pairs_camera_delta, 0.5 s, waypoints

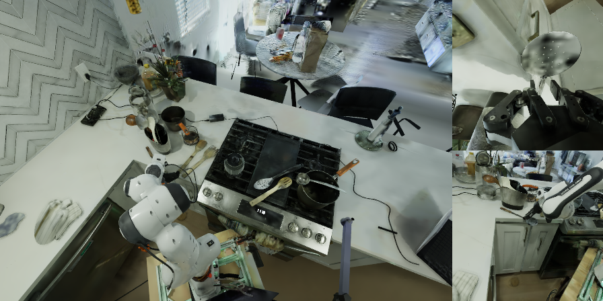R -434 112 1236, -27 3 96, -83 50 -25, 31. Camera 1097, 0 -57 -82

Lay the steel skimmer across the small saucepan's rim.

position x=-8 y=-5 z=+10 rotation rx=+0.1 ry=-0.2 rz=+1.0 grip=-1
